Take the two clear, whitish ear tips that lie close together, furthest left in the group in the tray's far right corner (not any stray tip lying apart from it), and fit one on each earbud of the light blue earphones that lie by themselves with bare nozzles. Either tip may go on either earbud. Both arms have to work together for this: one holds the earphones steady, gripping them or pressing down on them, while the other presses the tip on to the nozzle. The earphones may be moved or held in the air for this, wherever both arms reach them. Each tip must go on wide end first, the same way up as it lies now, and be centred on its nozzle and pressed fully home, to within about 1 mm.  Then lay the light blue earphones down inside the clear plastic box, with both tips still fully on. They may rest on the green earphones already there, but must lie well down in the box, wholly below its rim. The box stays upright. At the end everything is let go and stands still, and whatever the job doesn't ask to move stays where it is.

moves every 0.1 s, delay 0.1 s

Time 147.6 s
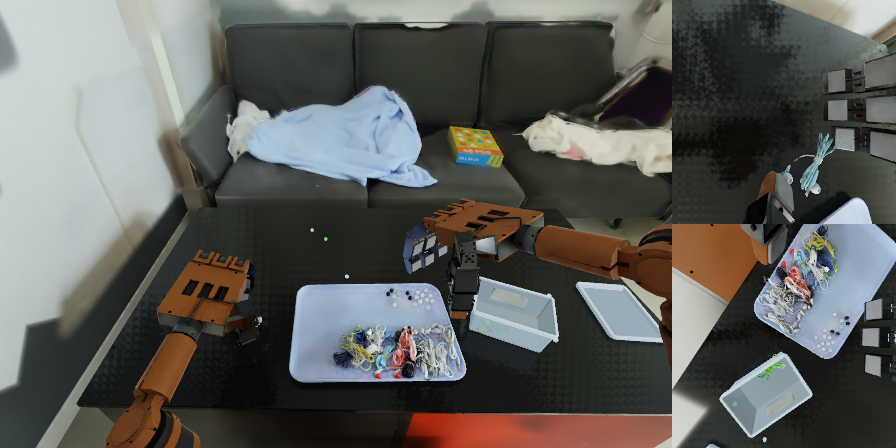C538 R555619348514589456461464415114e630621284 L445651356489599487437503578069e382638244 E500537

L503470531497529513500
L500473531498529513500
L499474531500529514500
L492473534504528517500e465365561
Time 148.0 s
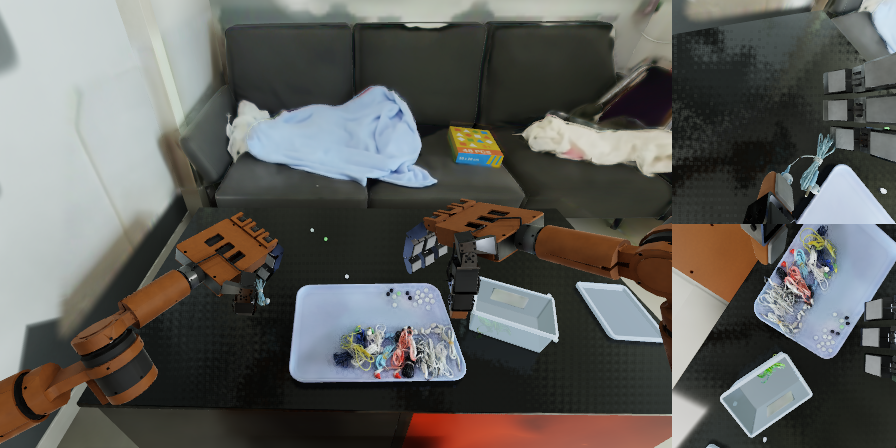C538 R555619348514589456461464415114e631621284 L449641367468594492477501597069e355609278 E500537

L492472537506529516500e492401538
L496475534507530515500
L501482529506530513500
L500487528507530514500
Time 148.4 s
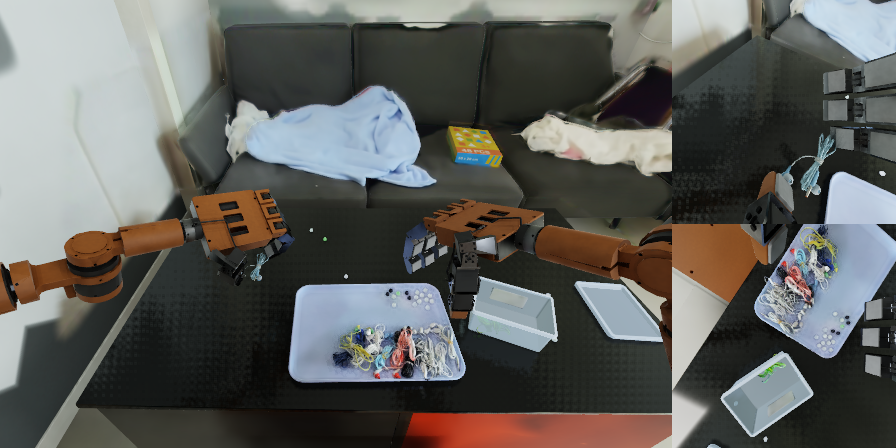C538 R555619348514589456461464415114e631621284 L446631380451586513515494599069e348573294 E500537

L501491524507527511500
L503493519506524508500
L502495512504516506500
L502497506502509503500
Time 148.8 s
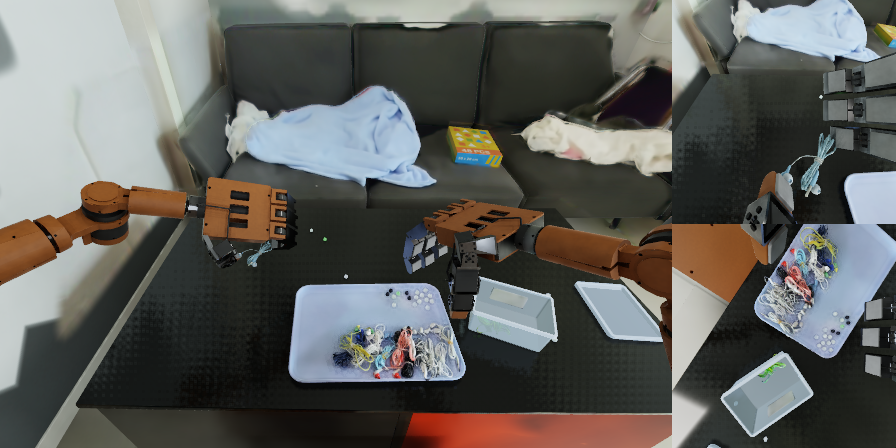C538 R555619348514589456461464415114e631621284 L446627392448574544556490582069e360574303 E500537

L501499503501504501500e510507504
Le504506501
hold
hold
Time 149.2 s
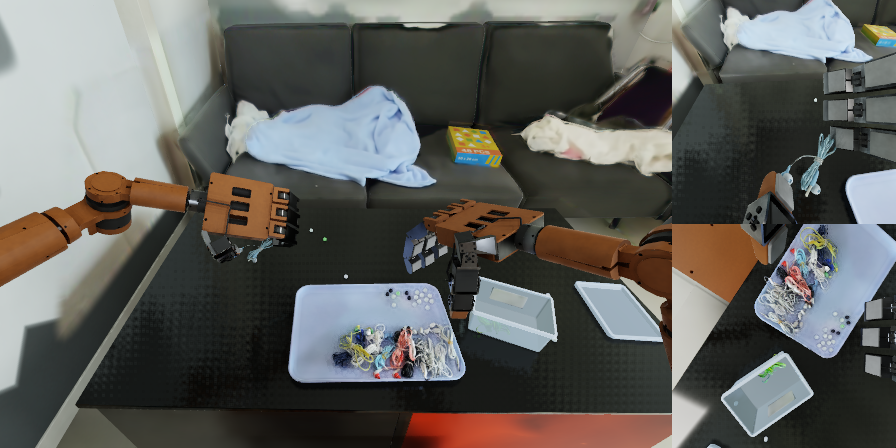C538 R555619348514589456461464415114e631621284 L446626393450572548561490579069e364576304 E500537

hold
B500498495
B499495489
B498492484
B498490481
B497490479
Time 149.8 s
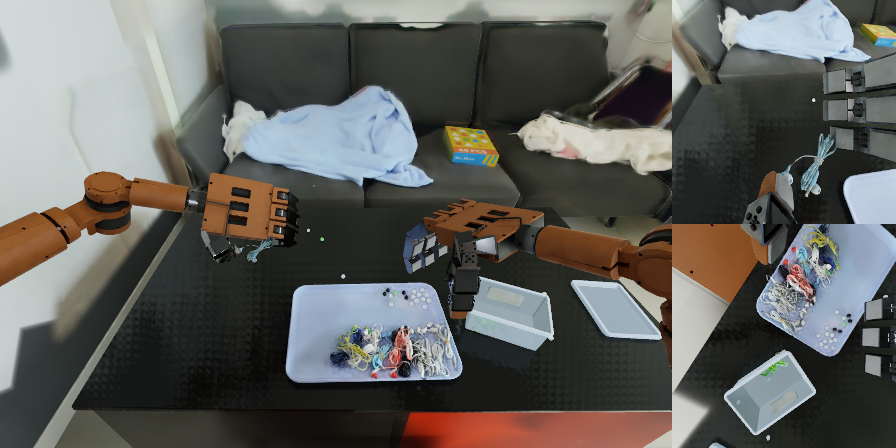C537 R558617350513589456460464415114e633618285 L449624396450572548561490579069e366573307 E500537

B497490478
B497490477
B497489477
B497489477
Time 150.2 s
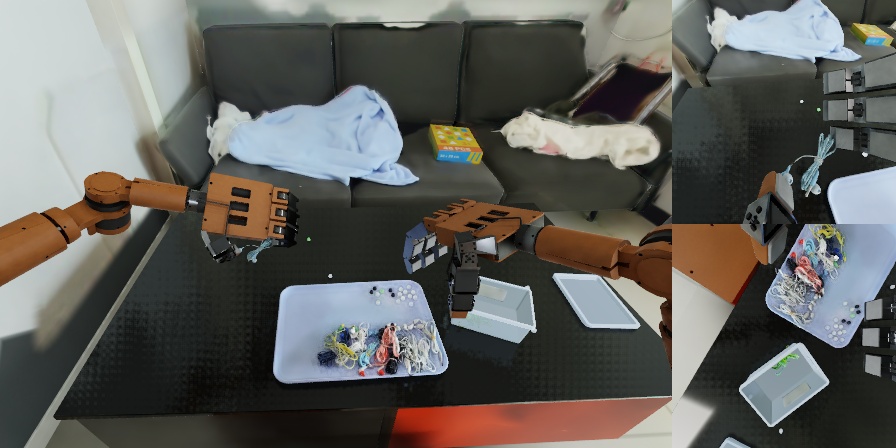C537 R553617354514589456461464415114e628618290 L443623399450572548560490579069e362573310 E500537

B497489477
B497489477
B497489477
B497489477
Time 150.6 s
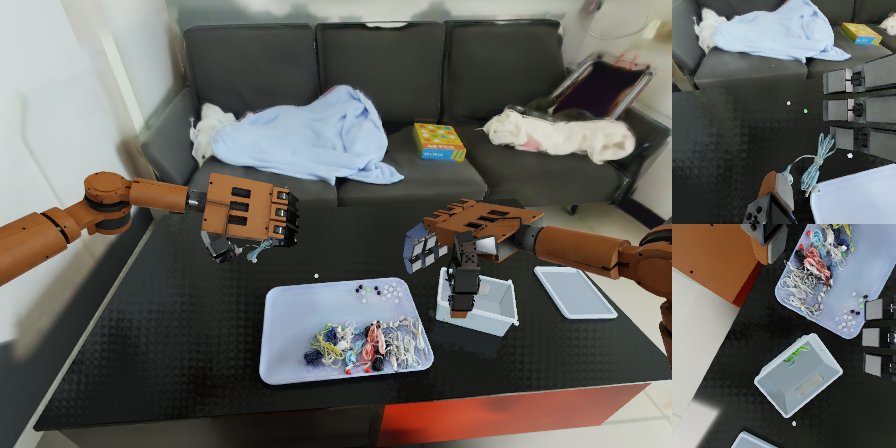C538 R558616346513589456460464415114e633618281 L449623392450572548561490579069e367573303 E500537

B497490477
B497490477
B497490477
B497489477
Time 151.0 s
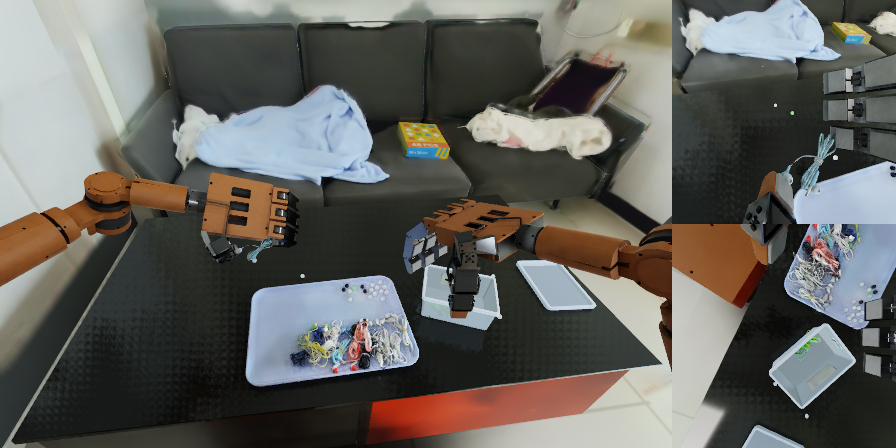C538 R559615349514589456460464415114e634616284 L449621395450572548561490579069e367571306 E500537

B497489477
B497489478
B497489478
B497489478
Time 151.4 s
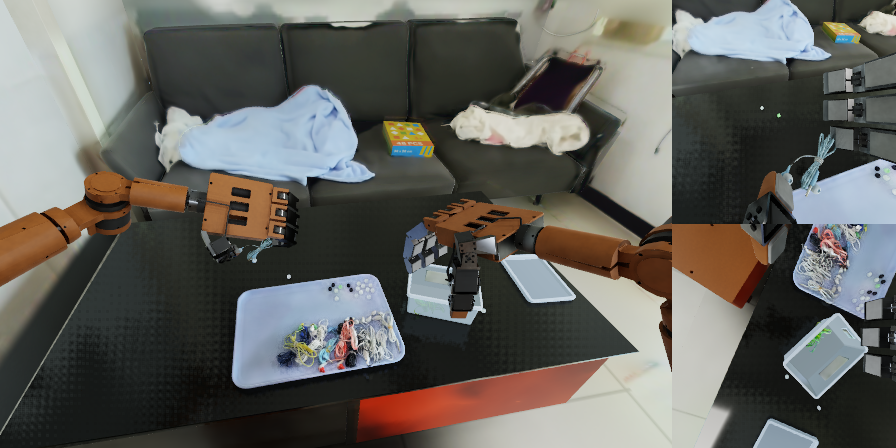C538 R556614352513589456460464415114e631615288 L446620398450572548561490579069e364570309 E500537

B497489477
B497490477
B498490477
B498490477
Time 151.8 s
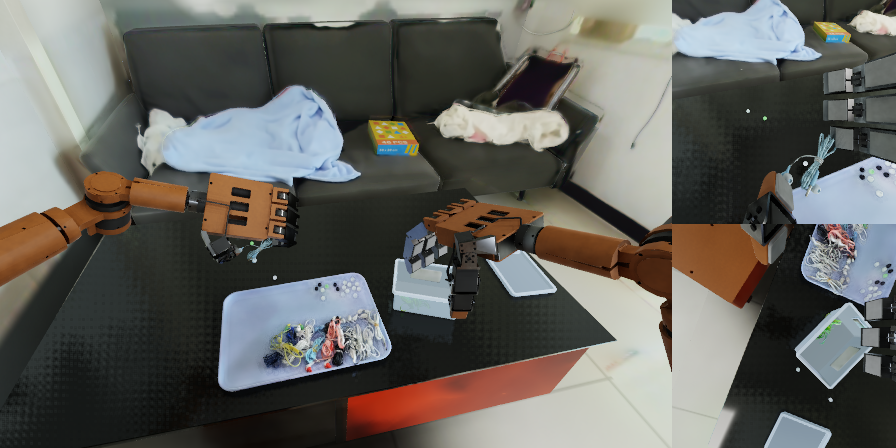C538 R557618348514589456461464415114e632620284 L448625394450572548561490579069e366574305 E500537

B498489477
B497489477
B497489477
B497489477
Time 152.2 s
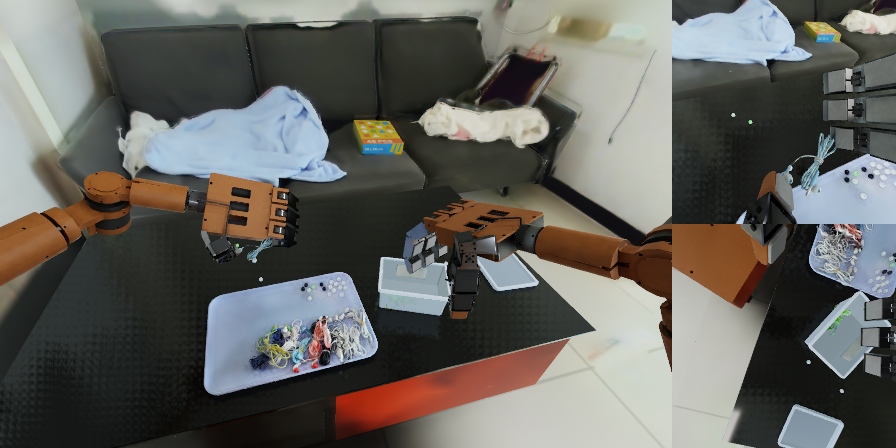C539 R556620348514589456461464415114e632622285 L446627393449572547560490580069e365577303 E500537

B497489477
B497489477
B497489478
B497489478
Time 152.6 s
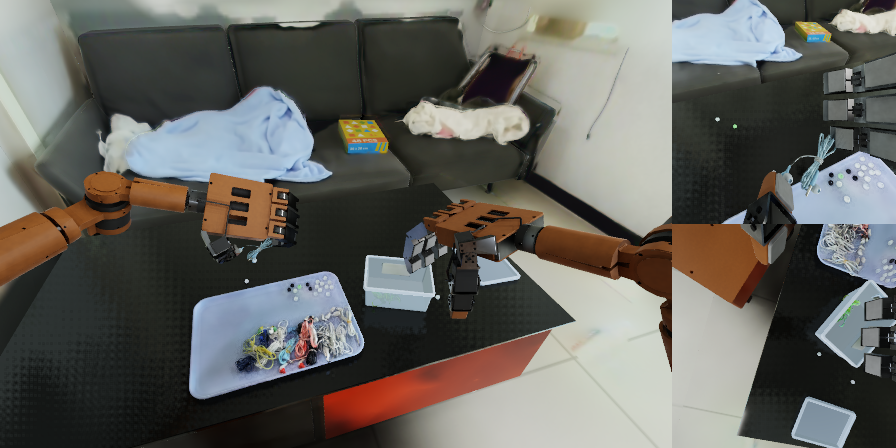C538 R562620351513589456460464416114e637622286 L453627397450572548561490578069e370577309 E500537

B498490478
B498490477
B498490477
B497489477
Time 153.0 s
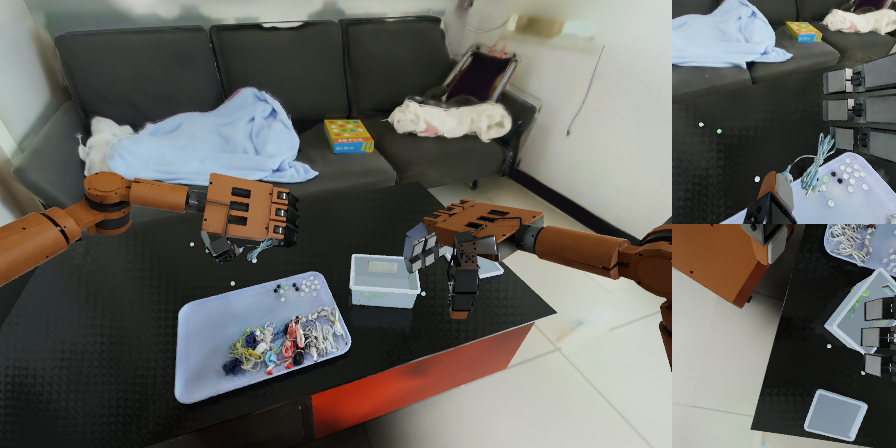C537 R559620350513589456459464416114e633621284 L450627398451572549562490578069e367576310 E500537

B497489477
B497489477
B497489477
B497489477
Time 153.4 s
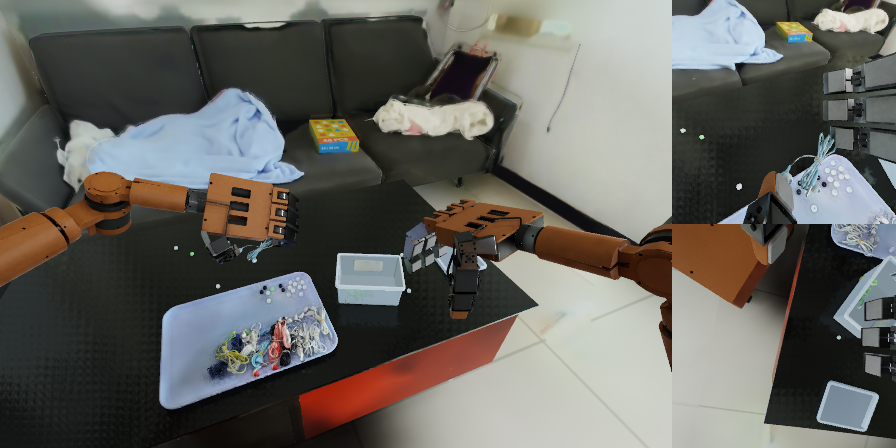C537 R559617349513589456460464416114e633619284 L450624396450572548561490578069e367573308 E500537

B497489477
B498489477
B498489478
B498489478
